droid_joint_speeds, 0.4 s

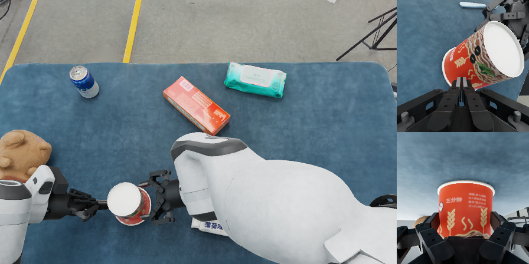R joints 21 22 14 -140 103 135 -27, 340 143 61, -9 83 -55, -99 -13 -5, 76. L joints 5 5 17 -158 -62 129 66, 326 255 65, 11 -68 -73, -58 -63 51, 1. Camera 216 -6 859, 39 0 -92, 2 -100 1

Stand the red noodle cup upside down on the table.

[-0.06, -0.07, -0.04, -0.07, -0.10, -0.05, -0.01, 0.00, 0.05, -0.09, 0.06, 0.00, 0.16, -0.05, -0.08, 0.99]
